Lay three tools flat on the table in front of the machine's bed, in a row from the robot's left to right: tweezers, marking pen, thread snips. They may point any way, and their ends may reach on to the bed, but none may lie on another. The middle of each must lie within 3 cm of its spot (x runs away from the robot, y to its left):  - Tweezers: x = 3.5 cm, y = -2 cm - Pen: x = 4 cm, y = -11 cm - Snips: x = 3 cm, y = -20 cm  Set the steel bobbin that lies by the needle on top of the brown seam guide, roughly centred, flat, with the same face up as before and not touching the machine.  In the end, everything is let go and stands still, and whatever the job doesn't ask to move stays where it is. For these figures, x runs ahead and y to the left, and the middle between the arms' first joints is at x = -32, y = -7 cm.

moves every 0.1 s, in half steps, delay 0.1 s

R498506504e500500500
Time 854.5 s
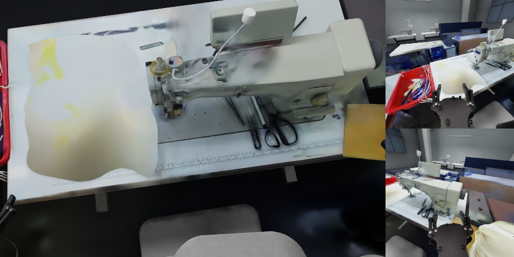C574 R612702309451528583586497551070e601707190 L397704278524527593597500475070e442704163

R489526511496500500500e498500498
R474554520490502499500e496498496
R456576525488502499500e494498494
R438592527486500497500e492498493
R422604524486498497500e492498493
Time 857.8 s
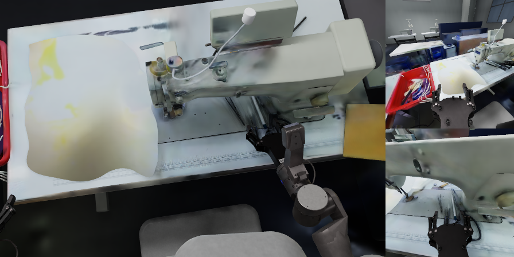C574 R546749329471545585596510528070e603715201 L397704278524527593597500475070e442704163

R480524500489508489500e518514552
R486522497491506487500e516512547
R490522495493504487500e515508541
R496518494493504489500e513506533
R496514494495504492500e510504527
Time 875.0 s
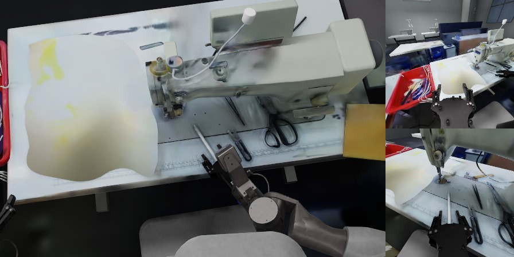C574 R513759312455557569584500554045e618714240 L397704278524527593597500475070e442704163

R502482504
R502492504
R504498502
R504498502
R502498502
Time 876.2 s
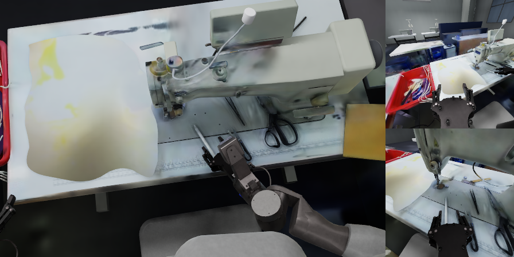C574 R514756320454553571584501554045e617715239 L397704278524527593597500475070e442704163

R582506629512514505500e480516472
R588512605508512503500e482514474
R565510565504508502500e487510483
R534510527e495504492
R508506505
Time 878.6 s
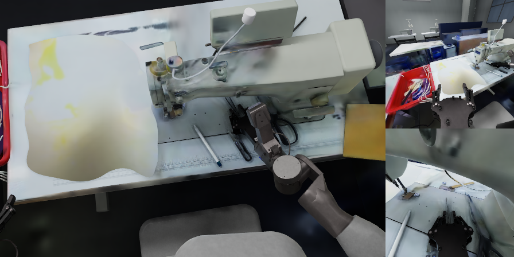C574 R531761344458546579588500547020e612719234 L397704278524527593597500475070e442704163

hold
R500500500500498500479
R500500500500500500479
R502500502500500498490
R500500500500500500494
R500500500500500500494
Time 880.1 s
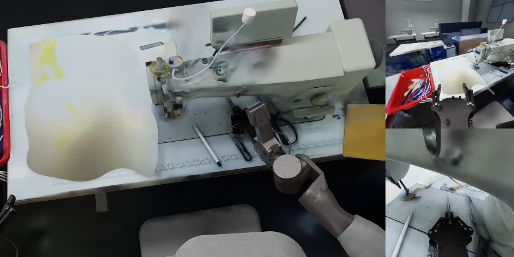C574 R530758344458546578588500547006e613718234 L397704278524527593597500475070e442704163

R502474502
R502484502
R502494500
hold
hold
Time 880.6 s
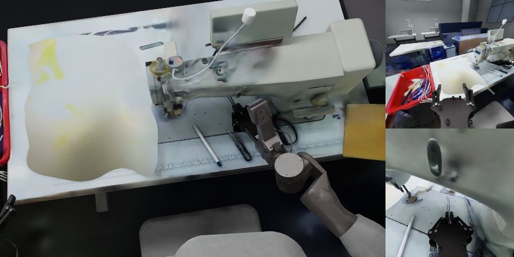C574 R530754344458546578588500547006e613718234 L397704278524527593597500475070e442704163

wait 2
R494500498e500500502
R473504486498498500495e495504508
R440508469498496502495e489508515
R413508453500494504495e480512521
R397508438500490504495e476514524
R392506425498490502495e474516528
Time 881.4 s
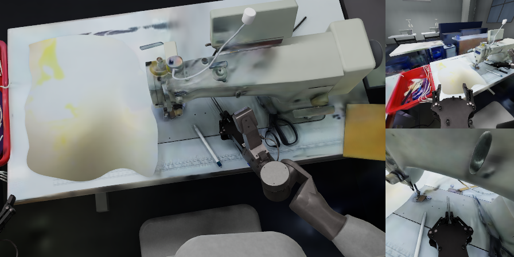C574 R519756337456546577587501549006e611720237 L397704278524527593597500475070e442704163

R392500417500490502495e471514532
R397496412500488502495e471514532
R410496415500488500495e474510530
R428492424502488500495e478508528
R447492440502490500495e482506523
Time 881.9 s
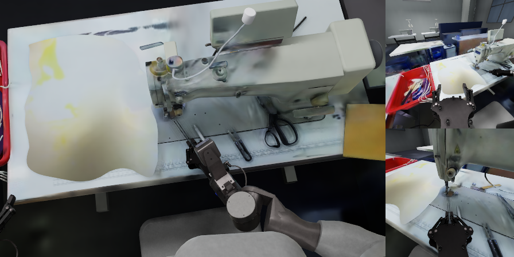C574 R496757318451547574583501555006e605723244 L397704278524527593597500475070e442704163

R467496463502494500495e489504513
R483496485e494502506
R494498496
hold
hold
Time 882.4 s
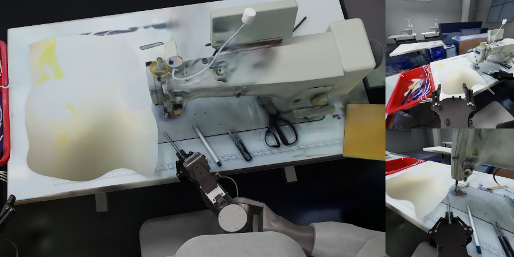C574 R491756311448546572581500558006e603723246 L397704278524527593597500475070e442704163

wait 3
R500504500
R500508500
R500510500
R498510500
R498508500
R498508498
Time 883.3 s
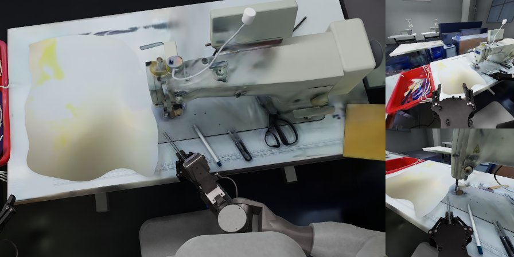C574 R491758311448546572582500558006e603723246 L397704278524527593597500475070e442704163

R500508498
R500510498
R500512500
R500512498
R500510498
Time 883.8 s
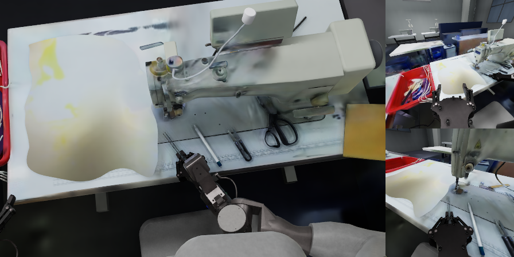C574 R491760311448545573582500558006e603723246 L397704278524527593597500475070e442704163

R498508498
R498504498
hold
hold
hold
R500500498500500500540
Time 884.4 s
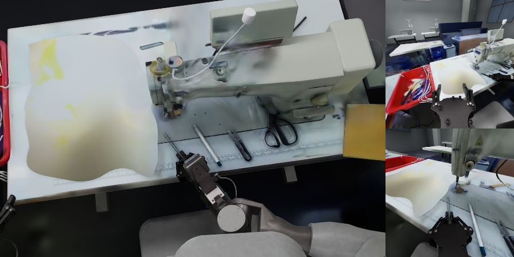C574 R491761311448546573582500558006e603723246 L397704278524527593597500475070e442704163

R500500498500500500540
R500488498498500500532
R500476500500500500513
R502470504
R504484504
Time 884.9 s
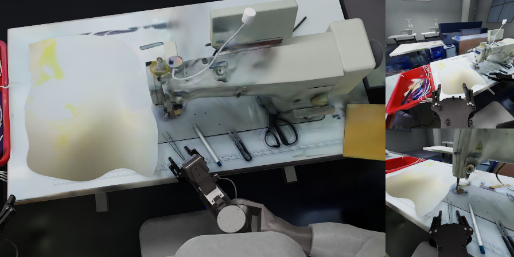C574 R490758311448546572581500558045e603723246 L397704278524527593597500475070e442704163

R504494504
R504500504
R504500504
R502500502
hold
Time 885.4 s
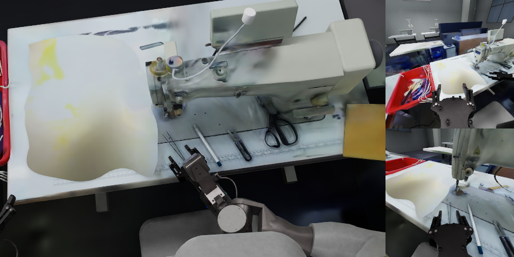C574 R490757311448546572581500558045e603724246 L397704278524527593597500475070e442704163

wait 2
R502500526502504500500e492504503
R511498587508516503500e469512510
R522494650512532505500e445522516
R536492679514540505500e428524520
R541492662509538507500e430520519
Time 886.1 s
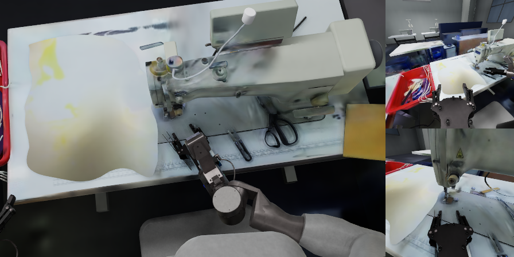C574 R495756336462539584591499542045e596726248 L397704278524527593597500475070e442704163

R532496607506526506500e451512512
R512498545502510502500e478504504
R501500508
hold
hold
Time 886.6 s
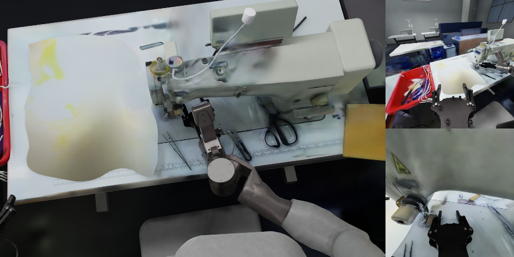C574 R499756349471537588595500532045e588728250 L397704278524527593597500475070e442704163

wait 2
R498504500
R498508500
R498510498
R498510498
R498512498
R498512498
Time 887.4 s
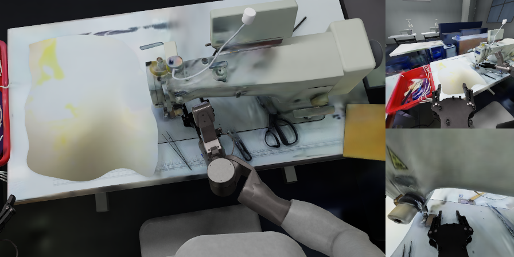C574 R500757350471537588595500532045e588728250 L397704278524527593597500475070e442704163

R498512496
R498512496
R498512498
R496508498
R496504498
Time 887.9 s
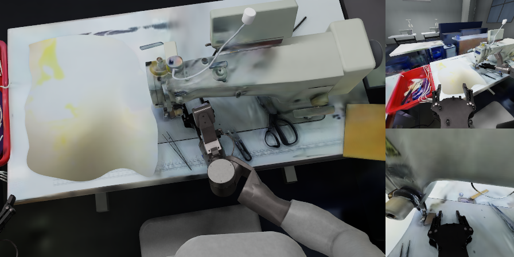C574 R500759350471536588595500532045e588728250 L397704278524527593597500475070e442704163

R498504498
R498504496
R498504498
R498504498
R500504498
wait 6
R506504500
R510504501
R514504501
R516504501
R518504503
R520504504
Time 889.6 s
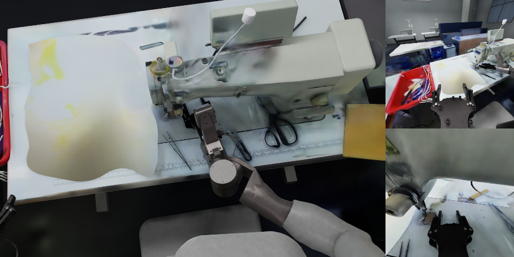C574 R500759349470536588595500533046e589728250 L397704278524527593597500475070e442704163

R522504504
R522504504
R520504504
R520504504
R516504503
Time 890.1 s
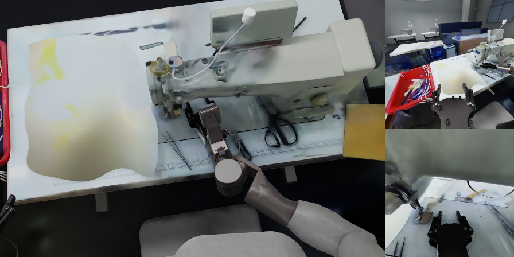C574 R503759350470536588595500533046e591727249 L397704278524527593597500475070e442704163

R512504503
R508496503
R508486503
R500486502500496500500
R490488503502490502500
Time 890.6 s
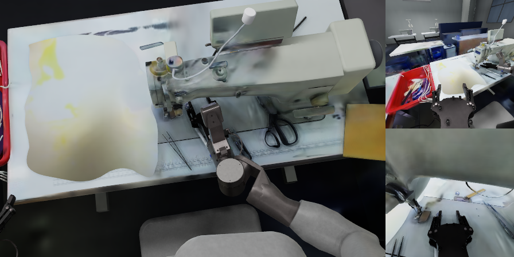C574 R504759349469538587594500534046e593727250 L397704278524527593597500475070e442704163

R488488505504488502500
R488486505504490500500
R490486505504492500500
R490486505504492502500
R490488505502492502500
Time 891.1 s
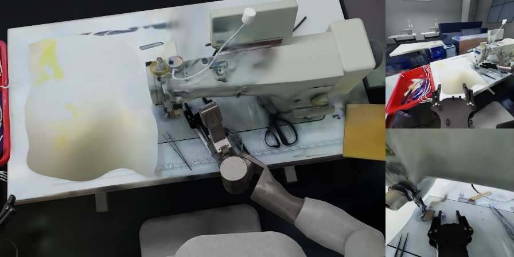C574 R502758349461537585591500542046e595726251 L397704278524527593597500475070e442704163

R492488505502492500500
R492486505504492500500
R492486503504494502500
R496488506
R496488506502496502500
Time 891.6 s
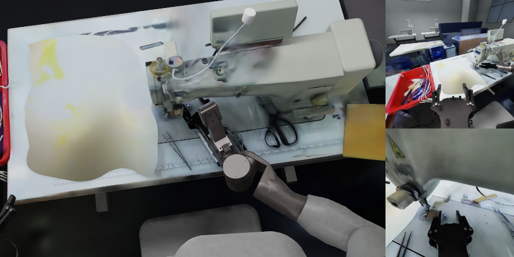C574 R499758349456536582588500547046e597725252 L397704278524527593597500475070e442704163

R494488506502494500500
R492486505504492500500
R490486503504492502500
R492486505504494502500
R492488505502494500500
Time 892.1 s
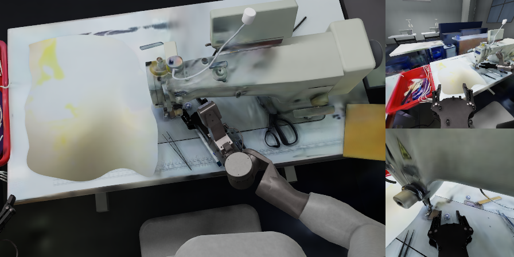C574 R497758348451536579585500553046e598724254 L397704278524527593597500475070e442704163

R492488505502494500500
R496486506
R500488506
R500488506
R500488506
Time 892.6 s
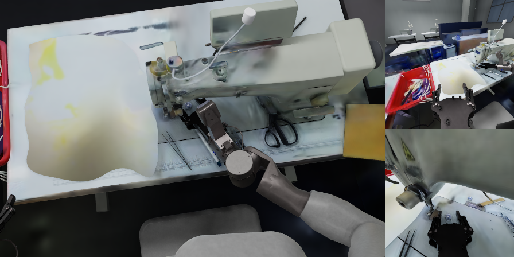C574 R496758348449536578583500555046e598723255 L397704278524527593597500475070e442704163

R500488506
R500490504
R500494502
R500496502
hold
hold
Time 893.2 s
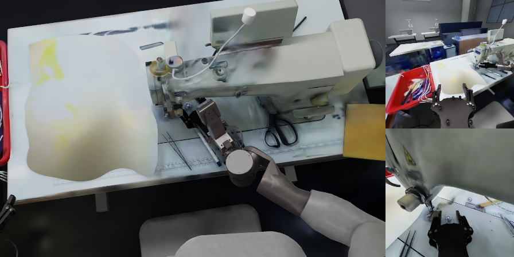C574 R496757349448535578583500555046e598723255 L397704278524527593597500475070e442704163

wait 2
R500502500500498500484
R500506500500496500484
R500510500500494500489
R500512498
R500512498500494500500
